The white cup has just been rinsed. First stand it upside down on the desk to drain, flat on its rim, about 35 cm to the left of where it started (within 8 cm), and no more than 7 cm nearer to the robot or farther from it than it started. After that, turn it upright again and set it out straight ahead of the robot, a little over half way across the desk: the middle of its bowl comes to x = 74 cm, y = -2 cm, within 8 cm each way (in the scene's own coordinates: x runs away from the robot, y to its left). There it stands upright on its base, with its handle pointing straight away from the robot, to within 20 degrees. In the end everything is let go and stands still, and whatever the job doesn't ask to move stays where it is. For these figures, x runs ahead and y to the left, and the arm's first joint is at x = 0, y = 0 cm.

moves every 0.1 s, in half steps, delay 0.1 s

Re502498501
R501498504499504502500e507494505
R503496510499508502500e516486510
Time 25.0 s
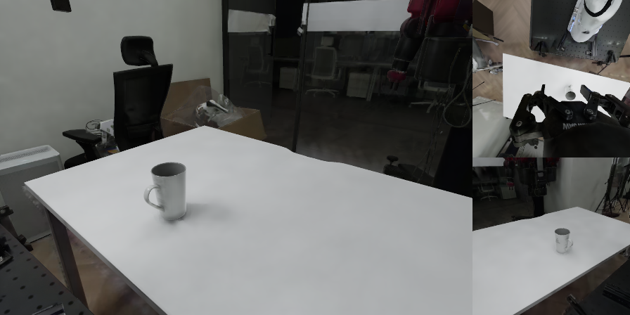C524 R456496347510599487412515545089e369435266

R507494515497514503500e528476518
R510492525496520505500e541466529
R515488535495526507500e556456540
R519486543492530510500e569446551
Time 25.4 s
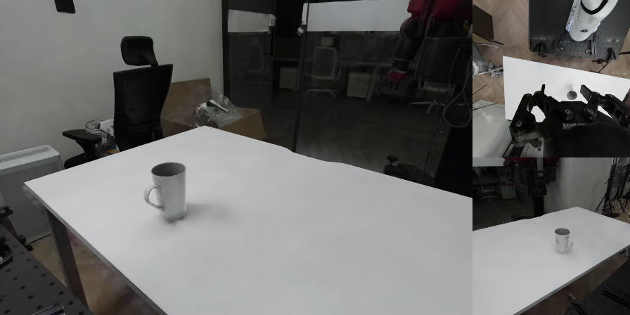C524 R456496349509599486416515552089e372432268

R524486548490536511500e580442563
R525488555487540513500e590438577
R528490560483546511500e596438590
R532494568480550510500e601442605
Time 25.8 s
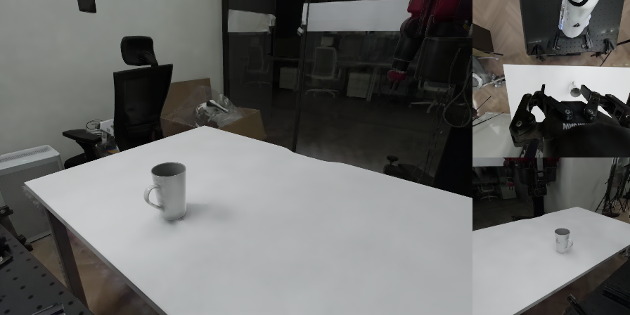C524 R460496354503598481426515565089e381426276

R533500575478554509500e606446617
R535506582475556506500e607454630
R537514589472558503500e607464645
R538522593468560500500e605476657
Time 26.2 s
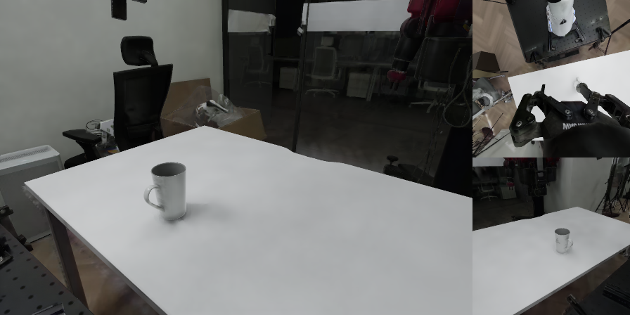C524 R464497363497596473442520579089e392420288

R538530598466564495500e601488668
R538538600461564491500e596502677
R536546603458566486500e589518683
R534556605457564479500e581534689
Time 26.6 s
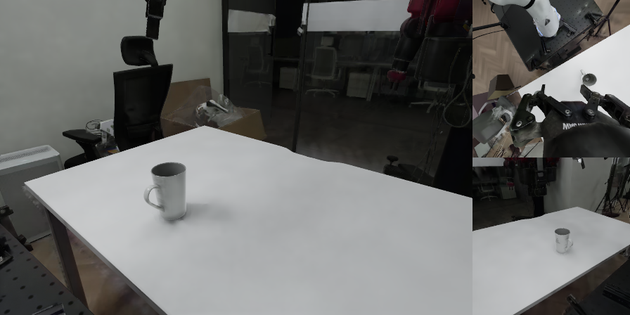C524 R469504376490590458473538588089e406419311

R529566607456562474500e572552690
R523574605454562467500e559568690
R519580604454560461500e547584690
R513584602454556455500e533600685
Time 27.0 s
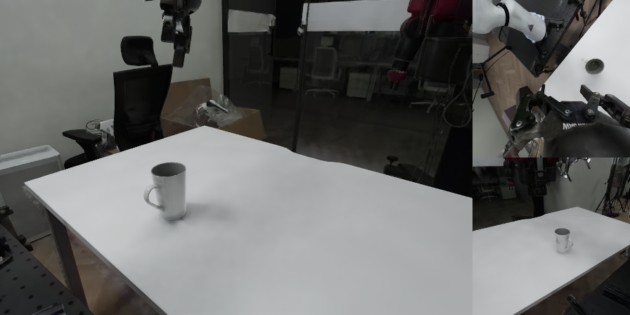C524 R473516390489582443507558581089e414425335

R508590598456552451500e522614677
R504596592455548446500e511626669
R498600586456546443500e503638658
R493602582460540438500e492646645
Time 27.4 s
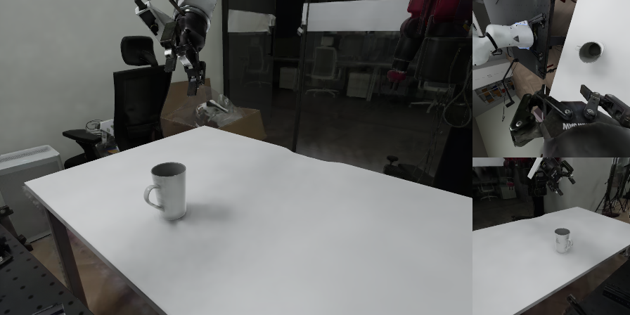C524 R473530400493572430537567565089e417437356

R487604576463536436500e485654630
R480604569466530433500e477656615
R477602562468526432500e474660599
R473600554472522433500e471660585
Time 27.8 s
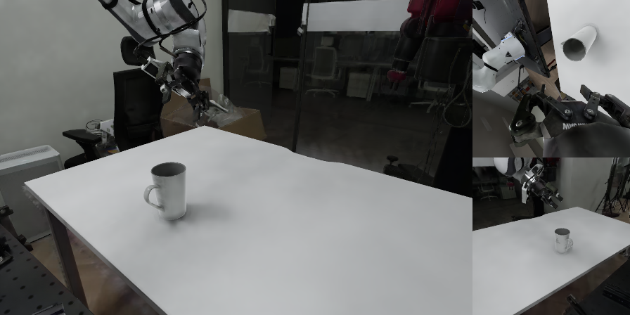C524 R470547409502558419567559544089e414456373

R471598547476518435500e470658570
R469594540479514438500e468652557
R469588536483510439500e470646543
R467582529484506442500e472638533
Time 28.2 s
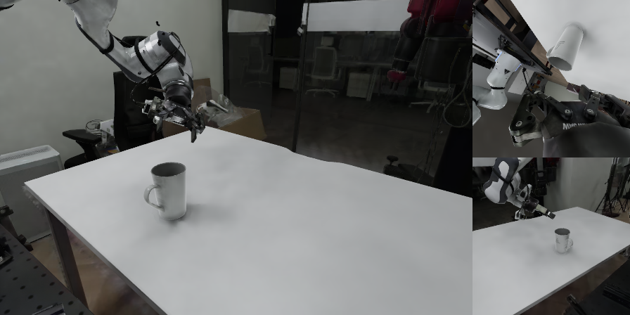C524 R464564414514544411588536531089e408478384

R468576525487504447500e475628523
R470568519489502452500e478616516
R473560516493500458500e482604509
R475550512495500465500e484588503
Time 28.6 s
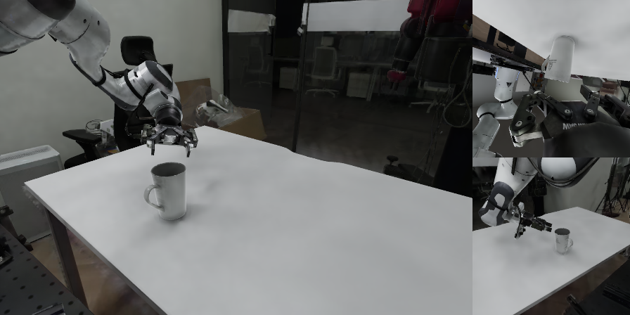C524 R460575416523534409594517530089e405492387

R478538509497500472500e489572501
R482526509497502478500e494556500
R487514508499502485500e498540499
R491504507501504492500e503526499
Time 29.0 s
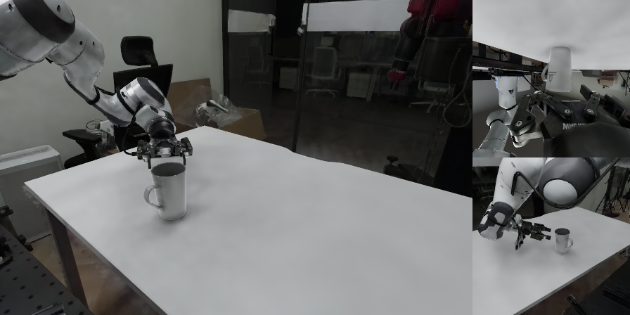C524 R457582416530527408595503532089e402502387

R494498506502504494500
R494494506
R492494506
R490494505
